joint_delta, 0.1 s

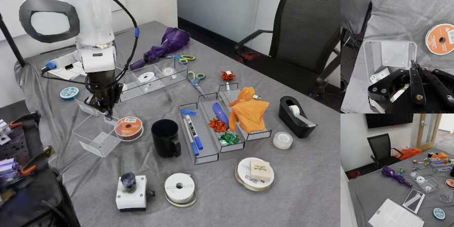R joints -12 4 -16 -143 -10 142 42, 387 -227 166, -12 -6 -99, 89 44 -14, 3. Camera 273 -745 601, 39 64 -66, 82 -57 -6

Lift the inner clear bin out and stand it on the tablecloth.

R491554504498525560473497
